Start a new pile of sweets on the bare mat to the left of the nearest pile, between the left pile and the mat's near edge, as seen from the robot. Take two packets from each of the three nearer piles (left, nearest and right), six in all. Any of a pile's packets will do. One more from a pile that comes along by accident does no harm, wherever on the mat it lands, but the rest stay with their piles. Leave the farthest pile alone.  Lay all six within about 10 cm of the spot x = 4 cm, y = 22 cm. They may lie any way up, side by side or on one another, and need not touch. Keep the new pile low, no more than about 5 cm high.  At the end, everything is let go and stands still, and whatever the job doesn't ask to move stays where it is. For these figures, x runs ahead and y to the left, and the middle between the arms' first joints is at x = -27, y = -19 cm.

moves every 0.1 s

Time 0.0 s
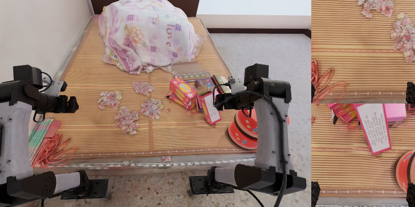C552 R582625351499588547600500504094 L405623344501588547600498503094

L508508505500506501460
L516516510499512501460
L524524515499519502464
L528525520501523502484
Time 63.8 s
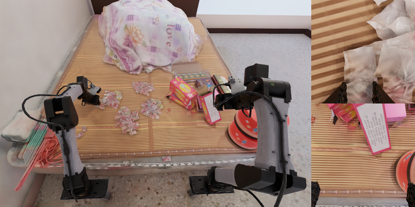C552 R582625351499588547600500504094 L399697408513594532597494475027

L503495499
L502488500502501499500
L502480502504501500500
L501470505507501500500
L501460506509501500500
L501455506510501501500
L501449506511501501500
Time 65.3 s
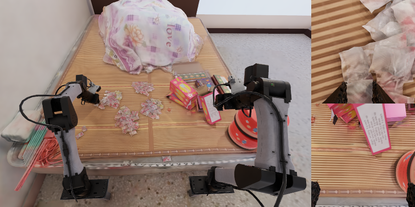C552 R582625351499588547600500504094 L400692408514593534597495475027

L498460506509500501500
L498470505507500501500
L498483503504500501500
L498496501
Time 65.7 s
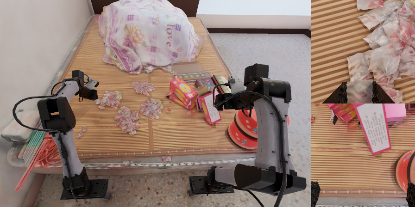C552 R582625351499588547600500504094 L400682409513590541597498474027

L499501501
L499502501
hold
L499502501
L499502501
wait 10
L499501489
L498501478499499500500
L498499464
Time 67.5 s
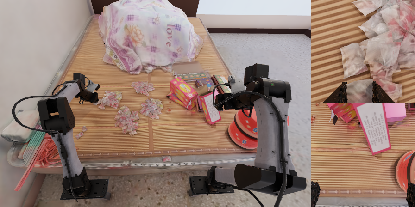C552 R582625351499588547600500504094 L401686406514592537596496474027

L495486462502498501500
L492476468506498502500
L490475470507497502500
L490481467506498502500
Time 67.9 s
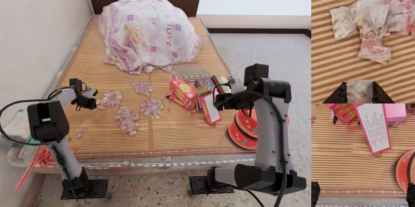C552 R582625351499588547600500504094 L401685390513593535597496475027

L491487462504498502500
L492489475504498502500
L493488476504498502500
L493488473504498502500
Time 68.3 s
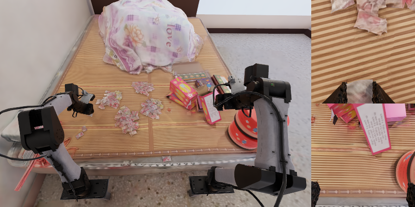C552 R582625351499588547600500504094 L400684379512593536597496476027

L492490460503498501500
L492489472503498501500
L493491474504499501500
L495495471503499501500
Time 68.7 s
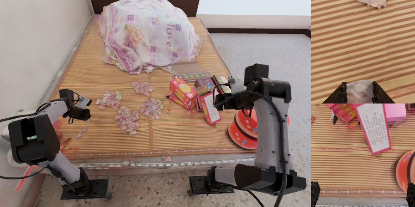C552 R582625351499588547600500504094 L399683369511593536598497478027

L496500458
L496496471
L497502481503499500500
L499510487
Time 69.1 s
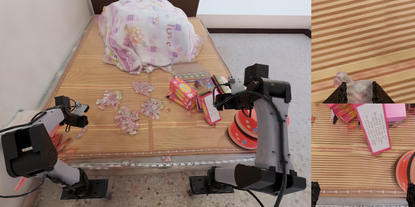C552 R582625351499588547600500504094 L398685359509593536598498480027

L500516483
L499512486
L498504493505500500500
L498502500505500500500
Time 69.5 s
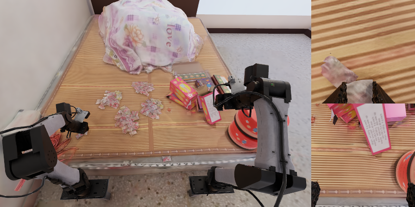C552 R582625351499588547600500504094 L398691353510594533598497480027

L499502502505500500500
L499504503504500500500
L500506501503500499500
L500507501
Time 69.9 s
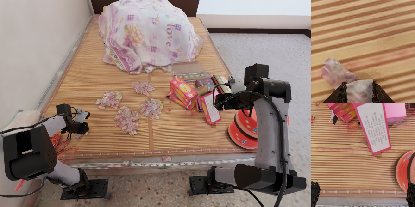C552 R582625351499588547600500504094 L398692353509593536598499480027

L500509501
L500509500
L500508499501500498514
L501507498500500498512
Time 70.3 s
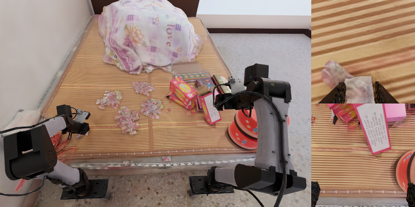C552 R582625351499588547600500504094 L397693354508592537598500479036

L501506498500500498507
L501505498
L501505498
L501505498
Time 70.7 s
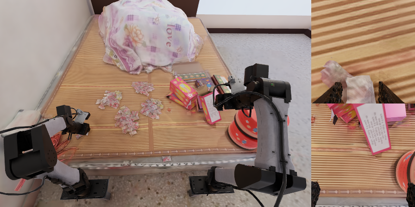C552 R582625351499588547600500504094 L397694354509592538598499479039

L502504498
L501502499
L501502498
L501501498
